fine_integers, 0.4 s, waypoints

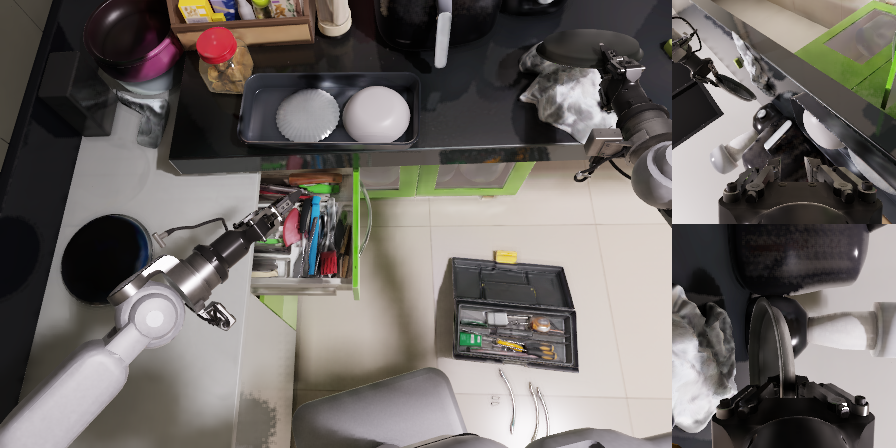R 617 -588 266, 95 -21 -24, 23 -4 97, 14. L 507 12 271, 53 -81 -25, 37 48 -79, 26. Camera 146 -37 1004, 37 -1 -93, -26 -96 -10
61655,-58787,26559,14908,12021,9341,1378,50734,1158,27075,349,20537,-13201,2605

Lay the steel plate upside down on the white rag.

62214,-58966,23444,14998,12028,9531,28,50729,1155,27075,331,20544,-13189,2618
